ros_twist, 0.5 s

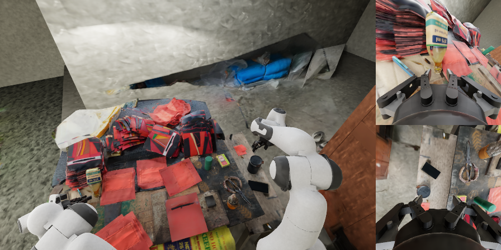R 572 -500 210, -1 9 -100, -12 99 9, 85. L 574 629 62, 56 -62 -55, -44 -78 44, 43. Camera -100 149 1194, 71 -17 -69, -23 -97 0

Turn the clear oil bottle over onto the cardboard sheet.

right_twist: {linear: {x: 0.000, y: 0.000, z: 0.000}, angular: {x: 0.00, y: 0.00, z: 0.00}}
right_gripper: {position: 0.085}
left_twist: {linear: {x: 0.051, y: -0.047, z: -0.047}, angular: {x: 0.00, y: 0.00, z: 0.00}}
left_gripper: {position: 0.043}
